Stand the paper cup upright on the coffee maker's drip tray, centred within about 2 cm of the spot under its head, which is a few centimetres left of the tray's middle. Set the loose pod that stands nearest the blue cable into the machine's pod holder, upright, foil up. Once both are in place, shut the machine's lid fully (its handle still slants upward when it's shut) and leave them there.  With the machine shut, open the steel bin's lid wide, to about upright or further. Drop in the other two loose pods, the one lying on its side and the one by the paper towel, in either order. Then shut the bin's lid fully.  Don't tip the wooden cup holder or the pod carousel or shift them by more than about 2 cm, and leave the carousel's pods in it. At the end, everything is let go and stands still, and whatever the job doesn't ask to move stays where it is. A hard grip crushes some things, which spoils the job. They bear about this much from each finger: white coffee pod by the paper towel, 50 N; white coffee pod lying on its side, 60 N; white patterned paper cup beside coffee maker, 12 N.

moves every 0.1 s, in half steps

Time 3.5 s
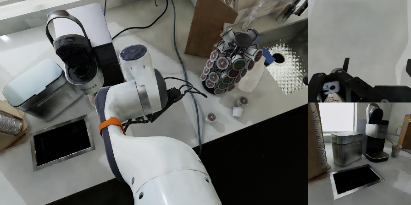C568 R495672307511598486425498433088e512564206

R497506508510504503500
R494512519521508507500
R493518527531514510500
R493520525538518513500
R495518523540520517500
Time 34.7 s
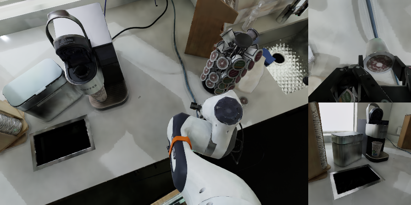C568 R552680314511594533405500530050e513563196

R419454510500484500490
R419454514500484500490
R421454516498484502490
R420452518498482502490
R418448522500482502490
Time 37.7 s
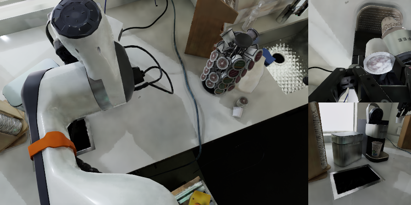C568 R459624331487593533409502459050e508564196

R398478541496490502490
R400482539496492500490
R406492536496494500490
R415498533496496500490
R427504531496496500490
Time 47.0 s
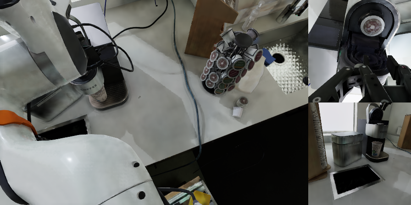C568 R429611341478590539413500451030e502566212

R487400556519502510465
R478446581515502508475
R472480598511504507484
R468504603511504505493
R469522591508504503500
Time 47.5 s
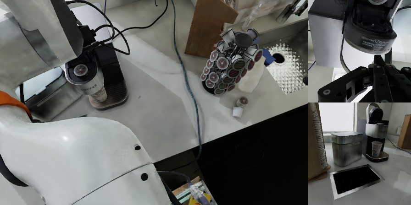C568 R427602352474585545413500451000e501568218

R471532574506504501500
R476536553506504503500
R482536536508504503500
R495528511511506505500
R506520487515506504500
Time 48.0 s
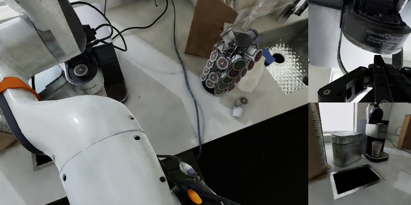C568 R423610360472584547413499450000e499570225

R518516466517506508500
R528512446521506509500
R536510429526506513500
R542512416528506513500
R547524406530504512500
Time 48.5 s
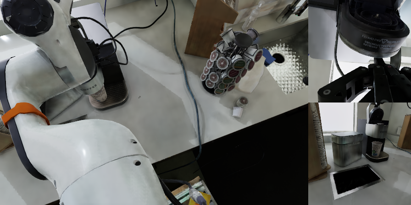C568 R423610356466573559413499451000e502567215

R548534401530504512500
R548544401530504514500
R548552401530502512500
R547558406532502512500
R545562412532502512500
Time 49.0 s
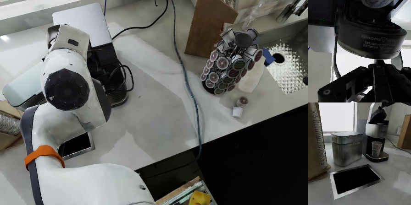C568 R427613345459555573412499452000e506564201

R540562418532502514500
R537558427530502512500
R531544442521502507500
R526538450517500506500
R521530459517500506500
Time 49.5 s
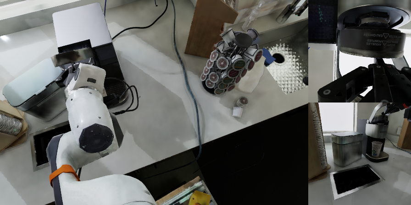C568 R431622336456539581412499453000e508564200

R518526464517500508500
R512528468515498506500
R506530471513498506500
R505528475511498507500
R503524477509498509500
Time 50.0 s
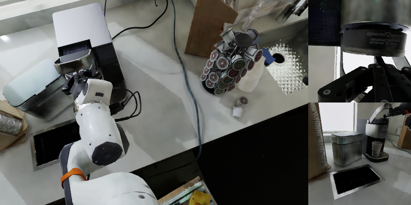C568 R433625334456531584412502453000e507564202

R501522478507498509500
R501522478507498509500
R500516480505498507500
R498514482503498506500
R498514482
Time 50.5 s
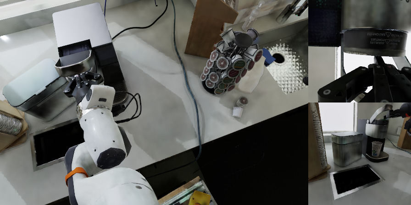C568 R433626333455526586412502453000e506564205

R498514482
R498514482
R498514482
R498514482
R498514486
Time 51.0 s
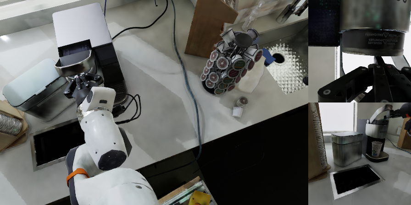C568 R433626332455525586412501453000e505564205

R499514490
R499514492
R501514492
R501514494
R511508474
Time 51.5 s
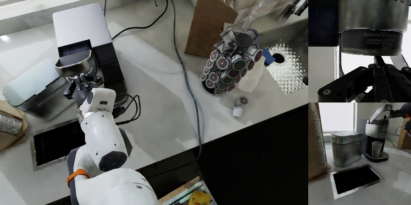C568 R433626331454524586412500453000e506564204

R523502455496496499500
R530498430496494497500
R538494413496492497500
R507506412493488495500
R476514420491486495500
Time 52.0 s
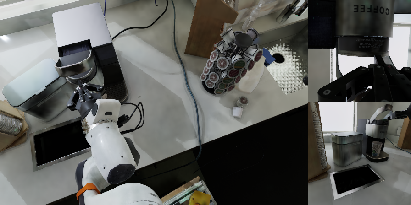C568 R435629321450526582415501448000e510563198

R454512435492484497500
R438514453494484497500
R429518464493486495500
R426522473493486495500
R421530484493488495500
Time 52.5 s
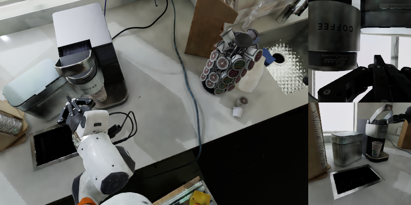C568 R425635311443532576420500440000e510563197

R419536494493490495500
R420536502493494495500
R419542512493496495500
R420546518495498495500
R422548524497500492500
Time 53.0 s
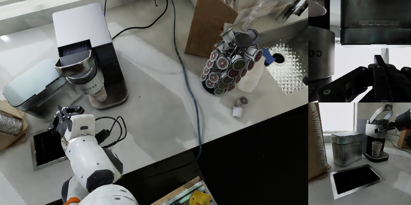C568 R411647307440539570424498435000e501565205

R425550531497502492500
R424552536499502492500
R424550540499502492500
R429540547
R436526552
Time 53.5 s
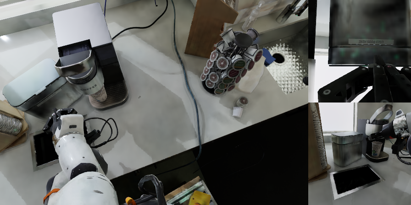C568 R400660309442545568424498435000e491569216

R444514553
R452504550504502500500
R459496545
R466490538506502499500
R472486534506502499500
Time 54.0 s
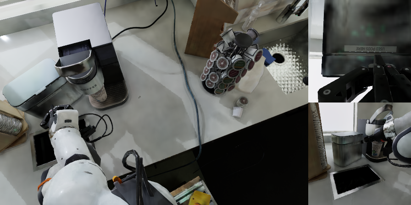C568 R394665314442546567423498436000e485573222

R474484531506502499500
R476484531
R480484531
R482484531
R482484531
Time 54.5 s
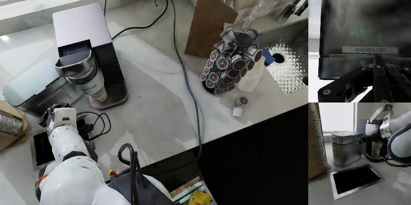C568 R391666316442546568423498436000e483575225

R485480526
R489480524
R491478521
R492478519
R492478519
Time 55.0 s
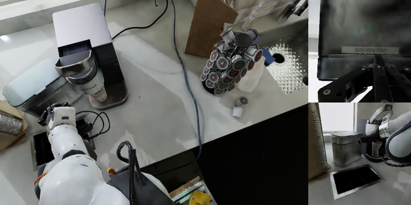C568 R390666317442545568423498436000e482576226

R494478519
R494482515
R495490509
R496496502
hold
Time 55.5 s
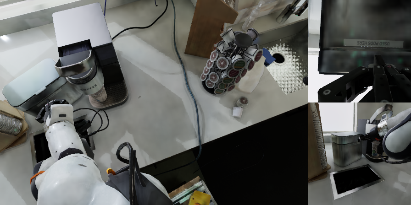C568 R389663320443544569423500436000e482576225

hold
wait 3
R493502509
R484502518
R477502527
R472500532
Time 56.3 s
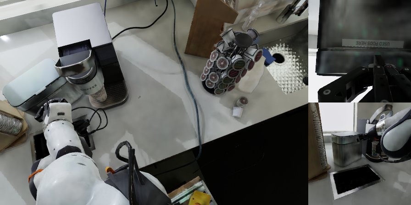C568 R387664321443545569423500436000e482576226

R472500532502500502500
R474502531
R479502525
R483502522
R488502516
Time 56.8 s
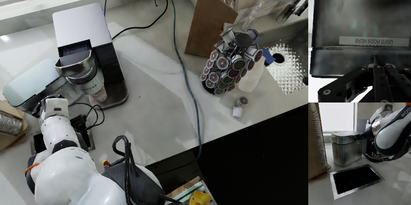C568 R384664325443544569423500436000e479579229

R493500511
R497500506
R499500504
R499492504504502501500
R497484506506502503500
